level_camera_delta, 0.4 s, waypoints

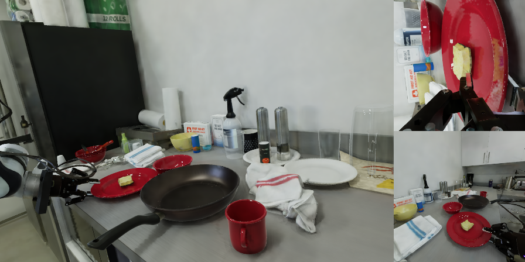R -430 341 805, 82 38 43, -33 93 -18, 36. Camera 373, -3 21 98, 99 14 0

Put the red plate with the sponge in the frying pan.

R500507499500500501497
